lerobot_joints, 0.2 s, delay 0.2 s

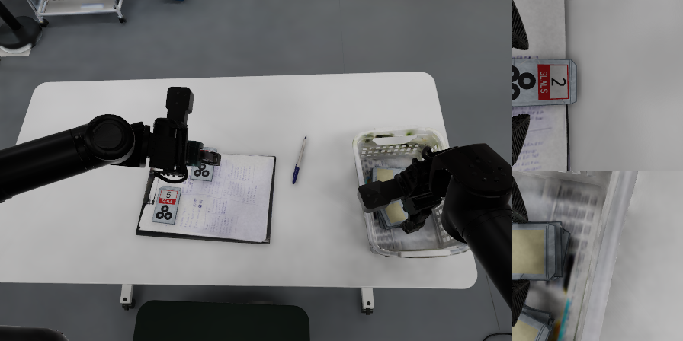R joints -39 -74 57 -86 15 -6 67, 397 -478 30, 1 0 -100, 96 29 1, 57. L joints -74 19 -91 -78 132 26 65, 519 -3 57, 34 -3 -94, -8 -100 0, 64. Camera 133 -214 858, 41 8 -91, 3 -100 -7
{"right_j1.pos": -39.5, "right_j2.pos": -74.0, "right_j3.pos": 57.4, "right_j4.pos": -85.8, "right_j5.pos": 15.2, "right_j6.pos": -5.8, "right_j7.pos": 66.7, "right_grip.pos": 61, "left_j1.pos": -74.0, "left_j2.pos": 19.0, "left_j3.pos": -91.3, "left_j4.pos": -77.7, "left_j5.pos": 132.1, "left_j6.pos": 26.0, "left_j7.pos": 65.4, "left_grip.pos": 68}

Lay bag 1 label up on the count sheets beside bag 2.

{"right_j1.pos": -41.0, "right_j2.pos": -75.5, "right_j3.pos": 56.2, "right_j4.pos": -85.9, "right_j5.pos": 10.6, "right_j6.pos": -7.4, "right_j7.pos": 70.3, "right_grip.pos": 44, "left_j1.pos": -72.9, "left_j2.pos": 22.8, "left_j3.pos": -90.6, "left_j4.pos": -84.3, "left_j5.pos": 129.3, "left_j6.pos": 23.3, "left_j7.pos": 63.4, "left_grip.pos": 67}
